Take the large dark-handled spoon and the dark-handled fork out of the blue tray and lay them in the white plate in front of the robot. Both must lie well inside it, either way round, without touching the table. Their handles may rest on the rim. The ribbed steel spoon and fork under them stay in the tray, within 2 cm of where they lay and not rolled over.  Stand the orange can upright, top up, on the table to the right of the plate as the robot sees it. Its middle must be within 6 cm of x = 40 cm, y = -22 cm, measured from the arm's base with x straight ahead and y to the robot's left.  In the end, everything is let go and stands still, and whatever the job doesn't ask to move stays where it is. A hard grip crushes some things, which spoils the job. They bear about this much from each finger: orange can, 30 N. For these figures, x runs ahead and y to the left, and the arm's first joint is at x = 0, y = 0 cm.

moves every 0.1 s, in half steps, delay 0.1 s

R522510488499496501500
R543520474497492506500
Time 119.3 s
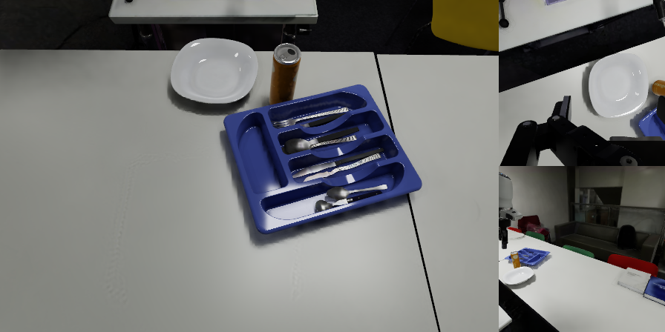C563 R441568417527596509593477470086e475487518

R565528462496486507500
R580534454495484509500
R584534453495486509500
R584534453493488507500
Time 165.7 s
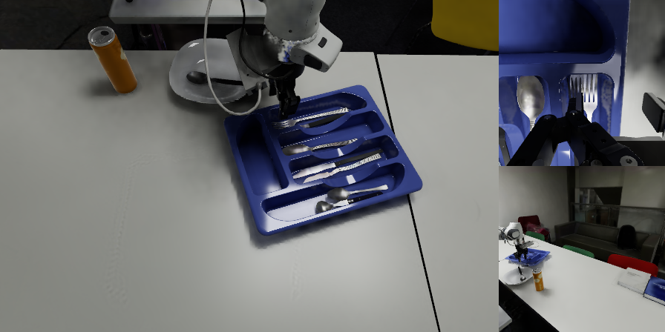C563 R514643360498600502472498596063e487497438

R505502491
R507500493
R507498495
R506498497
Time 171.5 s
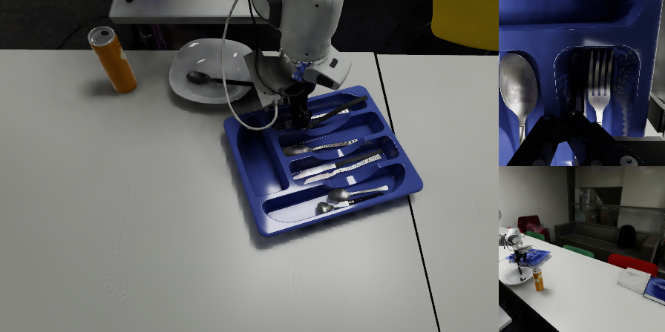C563 R523655360499600500473500596063e492504430

R516508515
R515508516
R515508516
R513508515
R513508515
R513508515
R513508515
R511508515
R511508515
R511508515
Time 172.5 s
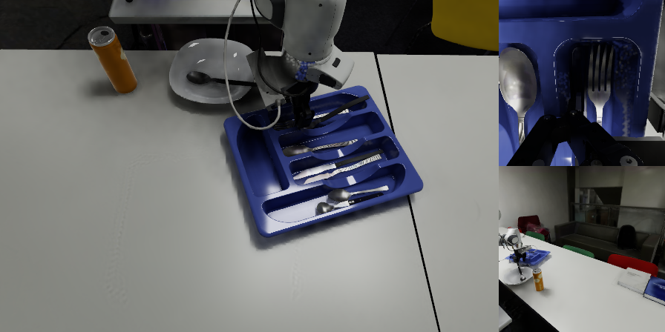C563 R524655360499600499472500596063e492504430

R509508514
R509508514
R509508514
R509508514
R509508514
R509508514
R509508514
R509508514
R512504514
R515502514
R515496514
R513492512
R512486514
R510480512
R510464512
R510450512
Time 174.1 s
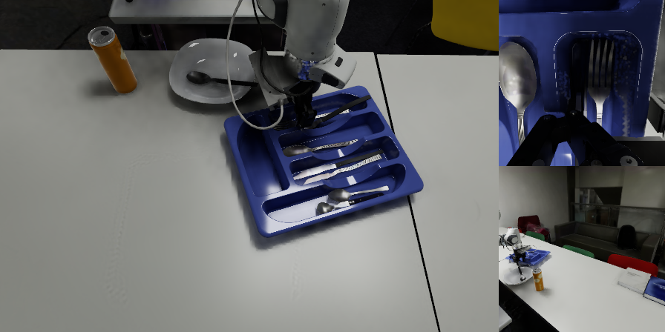C563 R525655361499600500472500596063e493504430

R512424511
R515400511
R531398496501502499480
R543406486500502497480
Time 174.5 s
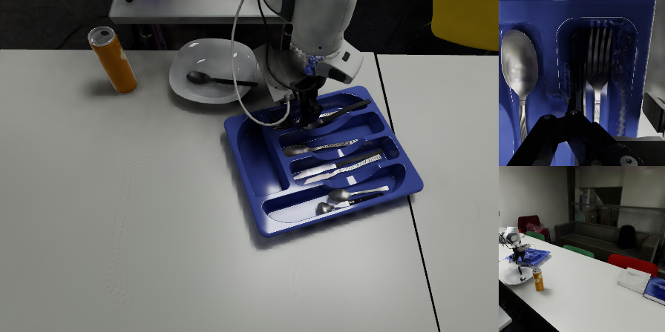C563 R528651361499600501471499596061e493502432

R539428487500502497483
R540448486500502497471
R540460486500502497479
R540466483500502497480
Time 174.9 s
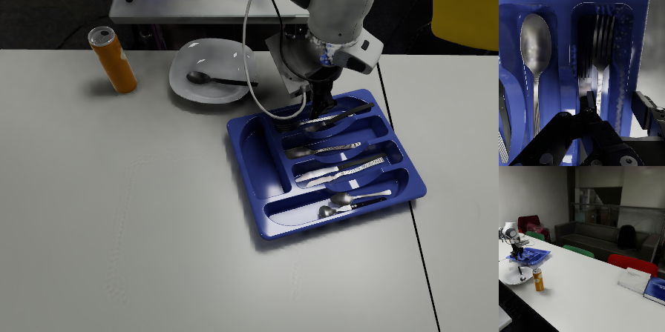C563 R533644359499600500471500596037e493500435

R538472483500502497489
R528476488
R522480493
R521482498
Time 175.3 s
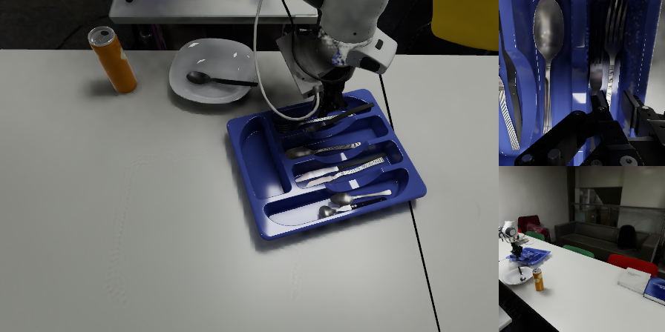C563 R538643357499600499471501596022e495501434

R523482499
R524482500
R524482500
R520480499
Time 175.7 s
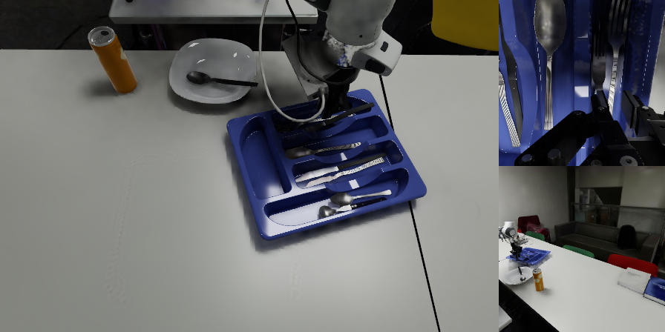C563 R540644357499600499471500596022e496502434

R514478499
R507476498
R504476498
R504476498
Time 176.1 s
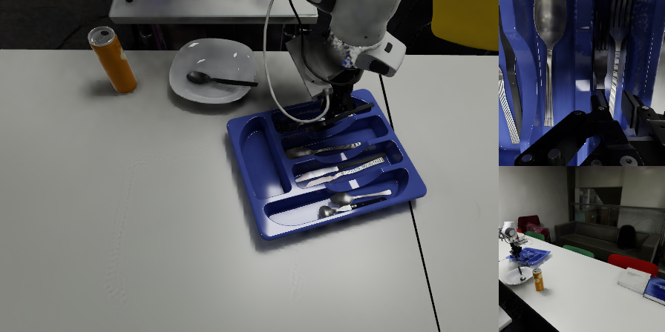C563 R542644357499600499471500596022e496503433

R504474498
R503476500
R500480500
R497484503
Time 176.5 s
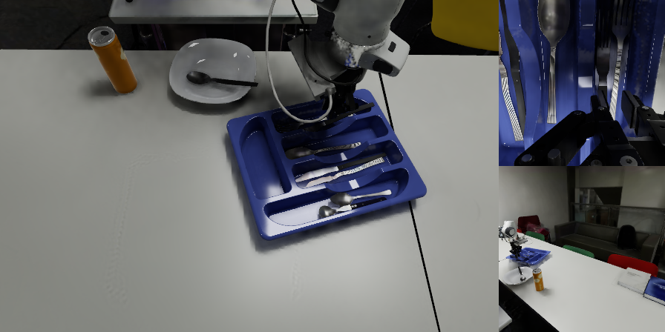C563 R543643356499600500471500596022e496502434

R496488504
R497494506
R497498506
R496502507
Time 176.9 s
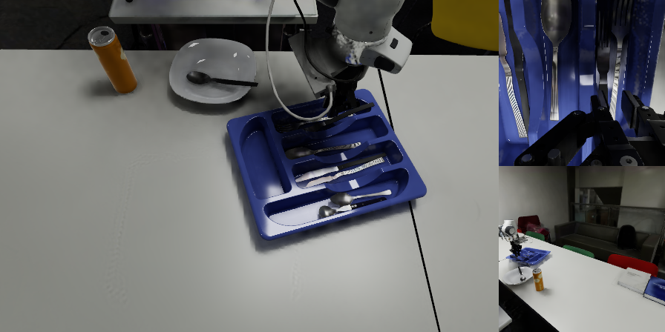C563 R543641356500600500472500596022e496502434

R497502506
R499502504
hold
hold
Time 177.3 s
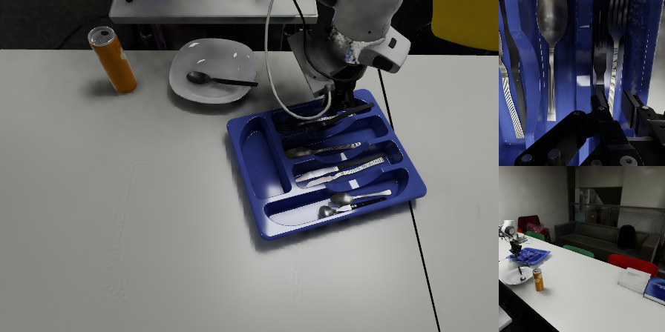C563 R542641357500600500472500596022e496501434

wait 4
R479508494
R459516489
R460514487
R457522488
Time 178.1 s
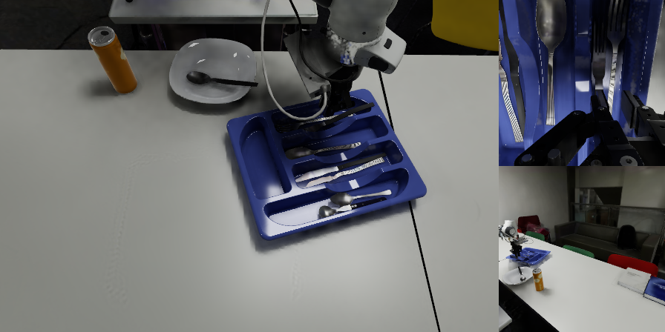C563 R540642356500600500472500596022e495501434

R463526487
R471524490
R481532494
R491536495
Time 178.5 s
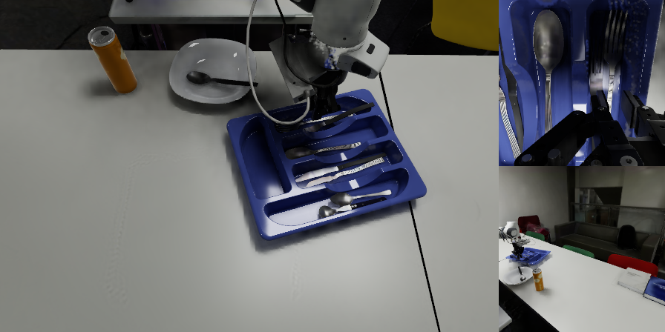C563 R534644356500600500472500596022e493501433

R497536494
R497532497
R494526500
R493520502
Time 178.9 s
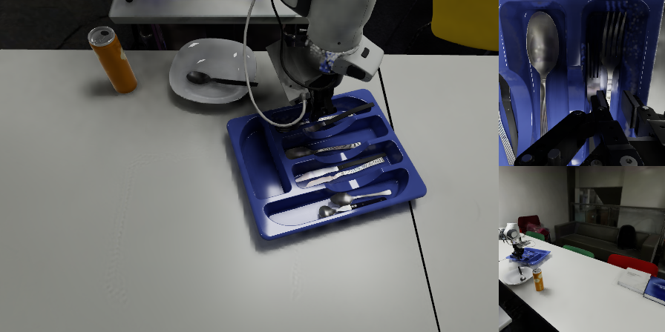C563 R534646357501600500472500596022e493502432

R490518507
R489516512
R489514515
R489512512
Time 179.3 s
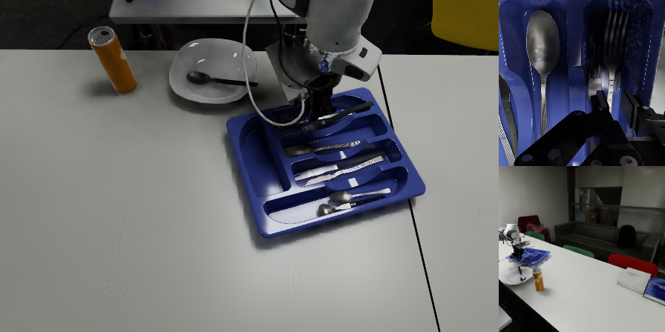C563 R534647358501600500472500596022e493502432

R490508507
R492506503
R492504503
R492504500
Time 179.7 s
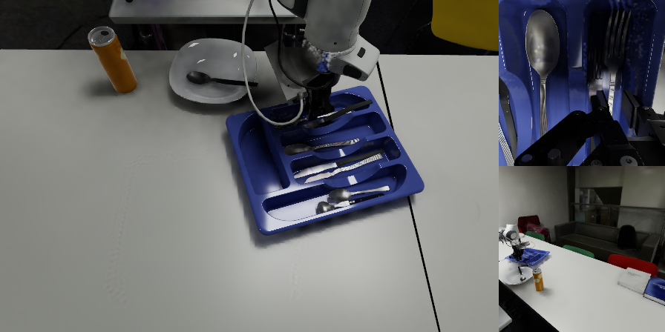C563 R533648359501600500472500596022e493502432

R492504500
R492504500
R494502500
hold
hold
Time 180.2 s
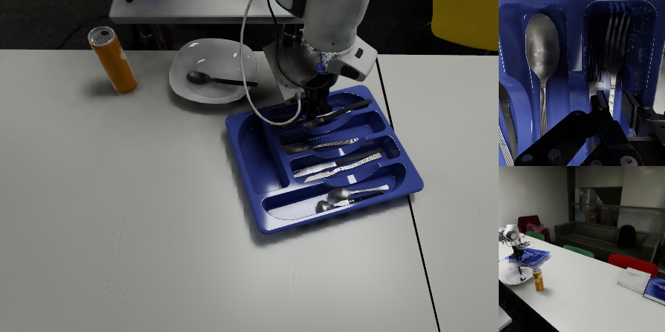C563 R532649359501600500472500596022e493502432

hold
hold
R504484496
R508468491
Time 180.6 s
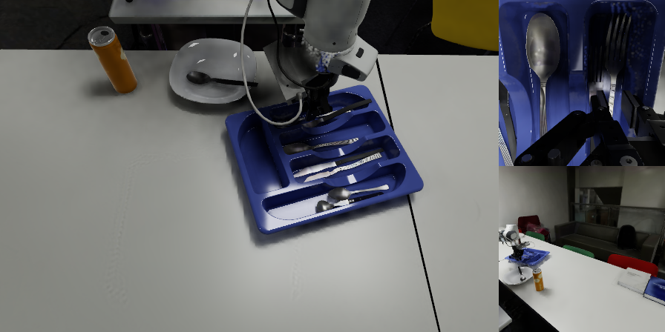C563 R532649359500600500471500596022e493502433

R525466491
R537468496
R544476497
R538484497503506500500
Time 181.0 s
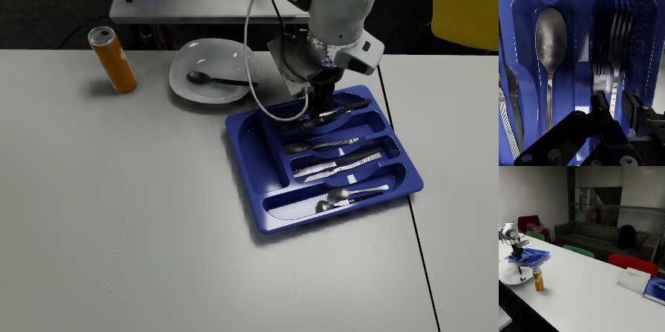C563 R535645358500600498470502595022e493501434

R535490497506506500500
R531494496506508500500
R531496496504508498500
R532498494504506498500
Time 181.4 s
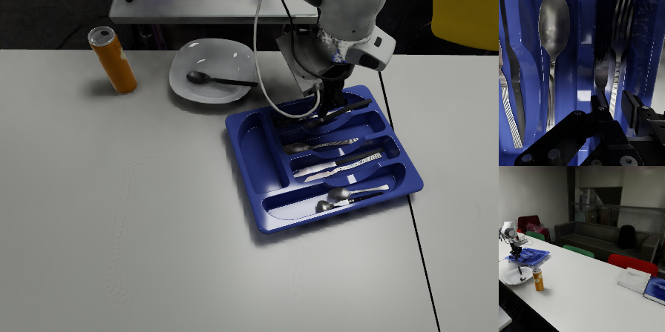C563 R538643358500600498469501595022e495500435

R534498496504506498500
R534500496504506498500
R532500494504508498500
R527502495506508500500
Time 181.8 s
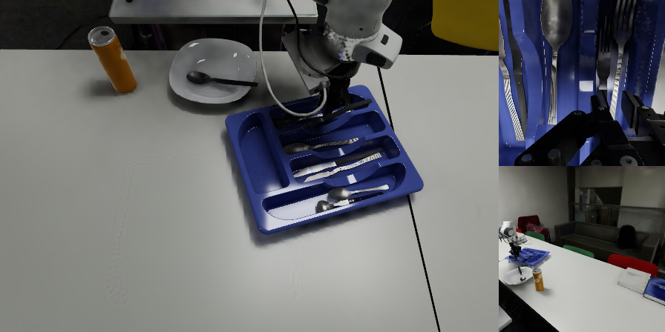C563 R541643359500600498469502595022e495500435

R521504495506506500500
R517504494504506498500
R515506492504506498500
R515506492504506498500
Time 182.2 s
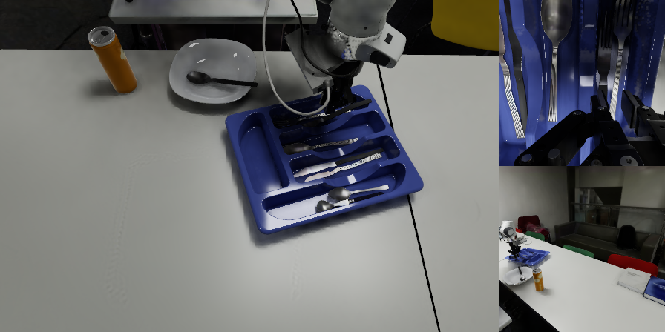C563 R542642359500600498469501595022e496500436

R515506492504506498500
R515506492504506498500
R511506494
R505506494
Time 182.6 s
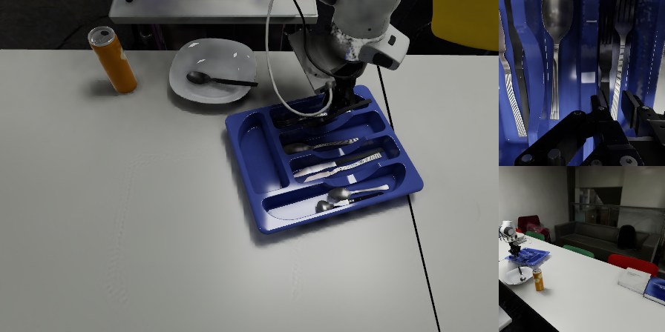C563 R543642359500600499471500596022e496501435

R500504497
hold
hold
R502496504
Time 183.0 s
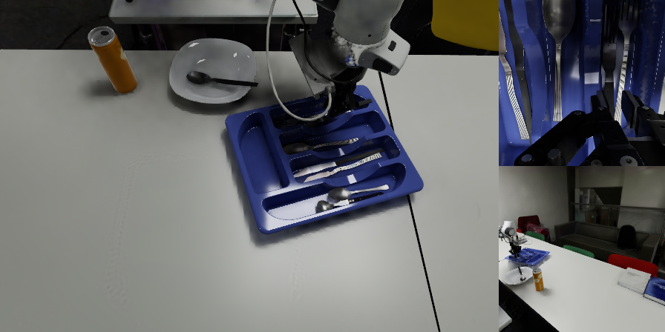C563 R544643358500600500473500596022e496502433

R502496504
R500496503
hold
R499498501
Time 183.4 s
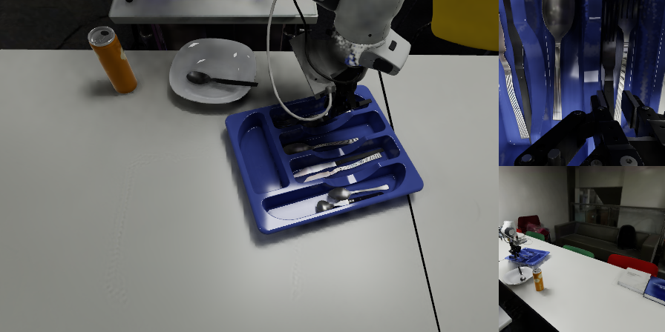C563 R544643358500600501473500596022e496502433

R499498501
R499498501
R501508501499502501500
R506518500
R506520500499504501500
R504528498
R504532496
R504532493
R504528490
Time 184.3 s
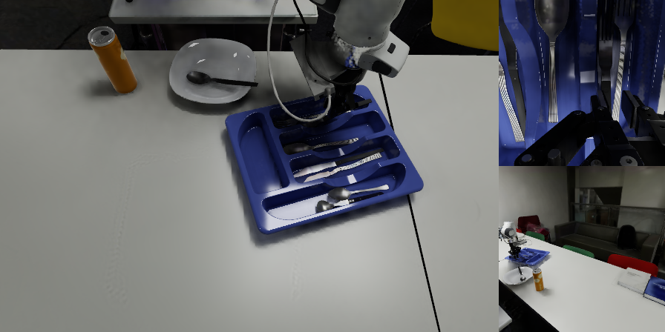C563 R544645359500600502473498596022e497503433

R504526487
R505528486
R504530484
R504528484
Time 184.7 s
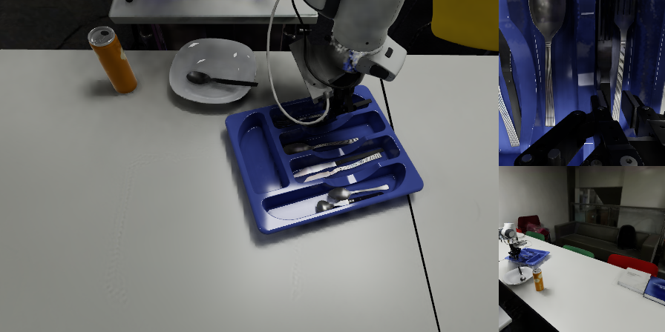C563 R544648360500600503474498596022e497504432

R504522484
R502518486
R502514486
R502512486
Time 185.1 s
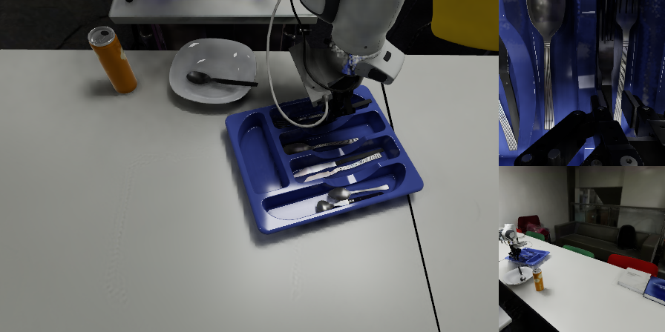C563 R544649360500600503474497596022e497505431

R502512486
R502512489
R500508492
R500504494
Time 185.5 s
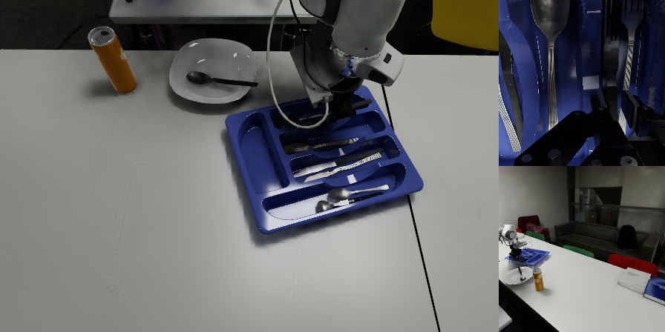C563 R545650358500600501474499597022e498506430

R498500496
hold
hold
hold
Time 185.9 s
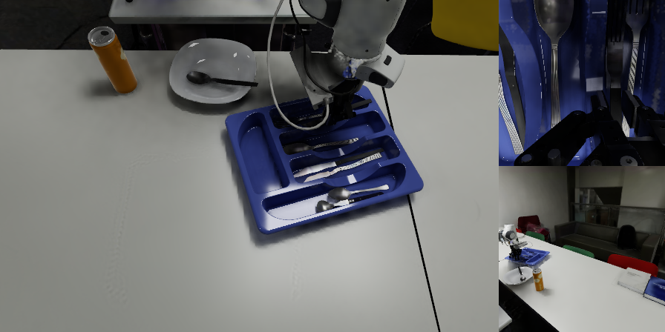C563 R545651358500600500474500597022e499507430

hold
hold
R500498503501500499478
R500498503501500499478
R500498503501500499481
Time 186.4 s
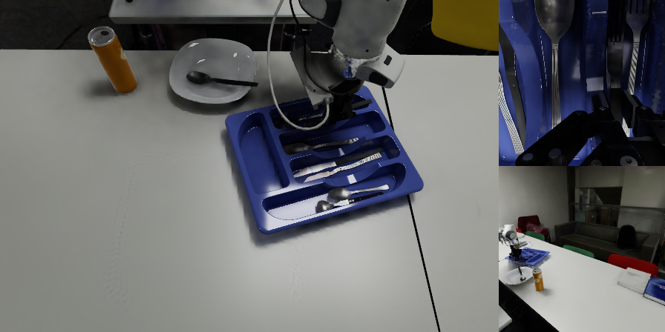C563 R545651357500600500474500597015e499507430

R500498503501500499488
R500498503501500499488
R500498503501500499488
R500498503
R500498503
hold
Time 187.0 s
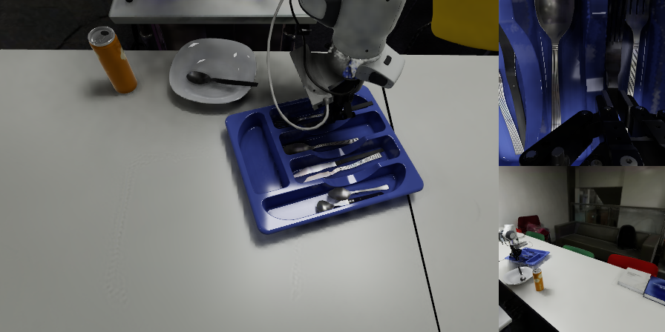C563 R545651357500600500475500597012e498507430

hold
hold
hold
hold
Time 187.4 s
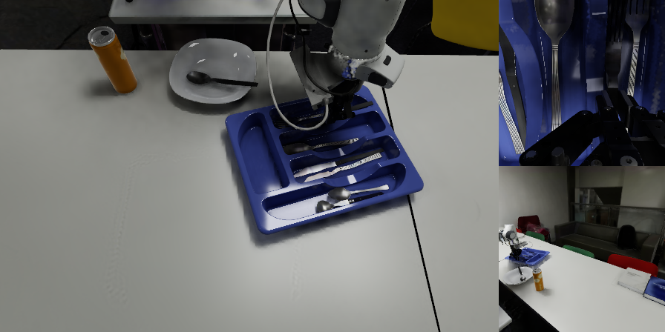C563 R545651357500600500475500597012e498507430

hold
hold
hold
hold
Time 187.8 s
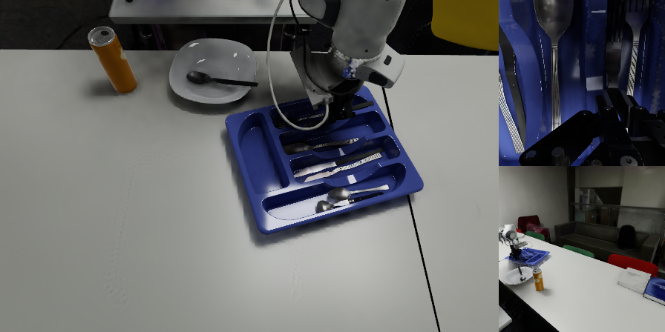C563 R545651358500600500475500597012e498507430

hold
hold
hold
hold
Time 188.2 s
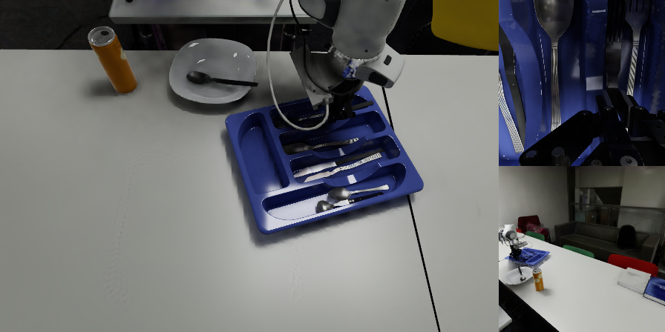C563 R545651358501600500474500597012e498506430

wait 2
R496488502
R497476500
R497452500
R500432500
R500412500
R500402503
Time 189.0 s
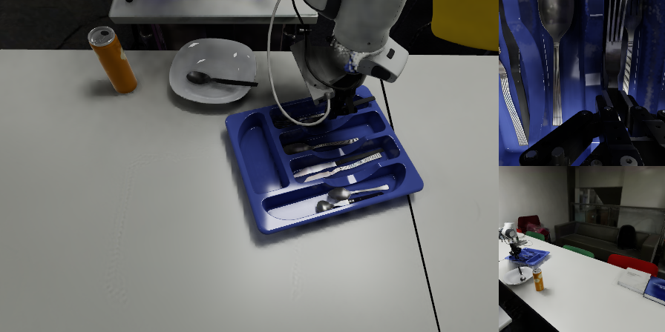C563 R545645358500600501474499597012e497504432

R500426503
R499454504
R499482504
hold
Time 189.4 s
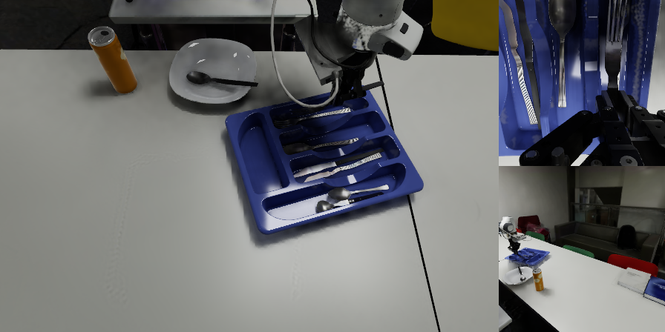C563 R545634358500600500474500597012e495498438

hold
R501502496
R503500494
R503500494
